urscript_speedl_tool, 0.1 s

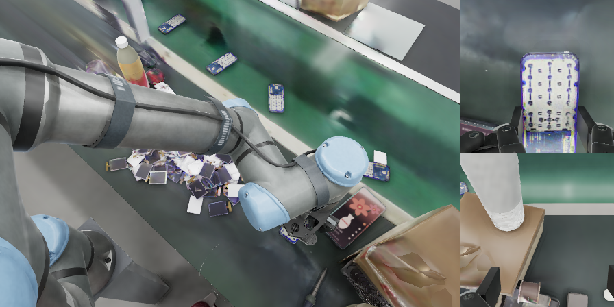R 442 317 -87, 32 88 36, 77 -2 -64, 88. L 166 696 201, -1 100 -1, -80 0 60, 48. Camera 749, 0 88 48, 100 0 0

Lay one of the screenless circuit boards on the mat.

speedl(in_tool([0.000, 0.000, 0.000, 0.00, 0.00, 0.00]), a=5) # right
rq_move(0) # right
speedl(in_tool([0.066, -0.040, 0.069, 0.01, 0.00, 0.09]), a=5) # left
rq_move(232) # left
